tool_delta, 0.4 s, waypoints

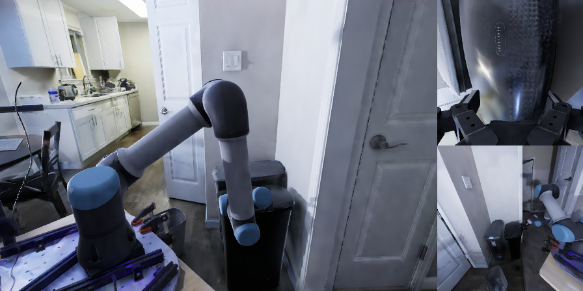R 127 620 891, -9 65 76, 6 76 -64, 76. Camera 1262, -1 33 95, 100 2 0

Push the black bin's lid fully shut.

R502533495500500500501
